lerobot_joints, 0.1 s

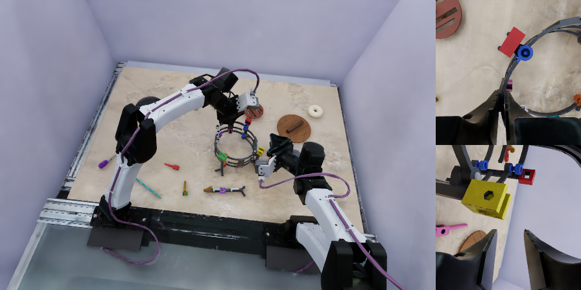R joints 4 55 18 11 -38 -102, 303 -204 148, 65 66 -36, 32 19 93, 33. L joints -40 128 115 -47 22 36, 390 -59 119, 13 -59 -80, -98 -18 -3, 8. Camera -118 -37 864, 47 3 -88, 10 -99 2
{"right_j1.pos": 4.1, "right_j2.pos": 55.1, "right_j3.pos": 18.0, "right_j4.pos": 10.7, "right_j5.pos": -38.5, "right_j6.pos": -101.6, "right_grip.pos": 38, "left_j1.pos": -39.7, "left_j2.pos": 127.6, "left_j3.pos": 114.8, "left_j4.pos": -46.8, "left_j5.pos": 22.0, "left_j6.pos": 36.2, "left_grip.pos": 9}

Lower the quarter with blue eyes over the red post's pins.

{"right_j1.pos": 4.1, "right_j2.pos": 55.1, "right_j3.pos": 18.0, "right_j4.pos": 10.7, "right_j5.pos": -38.5, "right_j6.pos": -101.6, "right_grip.pos": 39, "left_j1.pos": -39.8, "left_j2.pos": 126.6, "left_j3.pos": 113.8, "left_j4.pos": -45.9, "left_j5.pos": 21.4, "left_j6.pos": 34.6, "left_grip.pos": 0}
